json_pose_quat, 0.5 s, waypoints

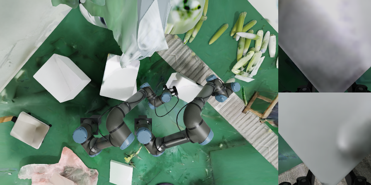R 350 -856 168, -13 32 -94, 93 36 -1, 51. L 331 -482 172, 8 -23 -97, -93 -36 1, 51. Camera 452 -213 1565, -10 0 -99, 1 -100 0
{"right": {"position": [0.350, -0.856, 0.168], "rotation": [0.146, -0.559, -0.811, -0.096], "gripper": 0.051}, "left": {"position": [0.331, -0.482, 0.172], "rotation": [0.071, 0.820, -0.560, 0.098], "gripper": 0.051}}

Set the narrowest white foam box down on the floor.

{"right": {"position": [0.349, -0.853, 0.165], "rotation": [0.148, -0.558, -0.811, -0.098], "gripper": 0.042}, "left": {"position": [0.331, -0.487, 0.173], "rotation": [0.074, 0.819, -0.560, 0.104], "gripper": 0.042}}
